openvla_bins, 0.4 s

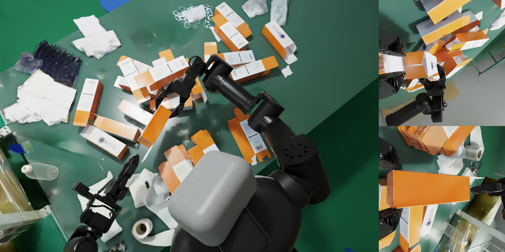R -114 -57 992, -59 74 32, -81 -55 -21, 60. L -208 123 880, 38 -77 51, 55 -26 -79, 25. Camera 1091, 0 -29 -96

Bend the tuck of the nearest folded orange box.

128 128 128 128 128 128 126 130 143 123 137 110 140 66
